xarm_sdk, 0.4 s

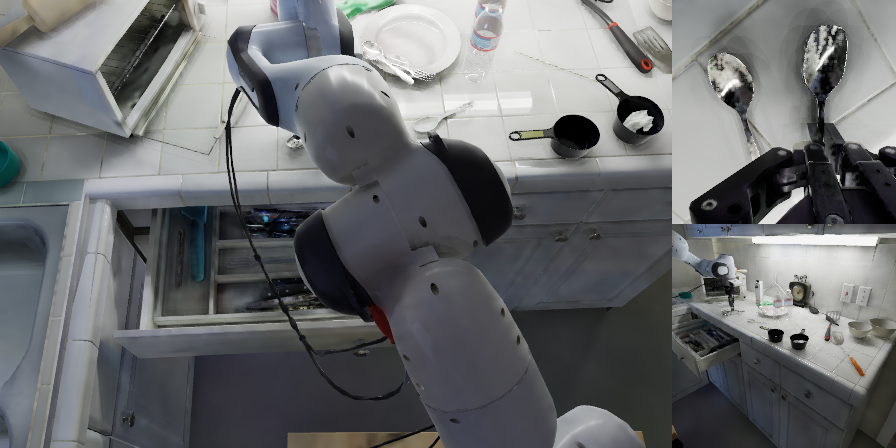R 691 255 236, 0 0 -100, 57 82 0, 6. Camera -16 209 1165, 46 0 -89, -1 -100 -1
arm.set_servo_cartesian([690.9, 254.8, 236.3, -180.0, -0.1, 145.5])
arm.set_gripper_position(57)

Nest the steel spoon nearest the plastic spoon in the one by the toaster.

arm.set_servo_cartesian([691.3, 255.1, 236.3, -180.0, -0.2, 145.5])
arm.set_gripper_position(209)
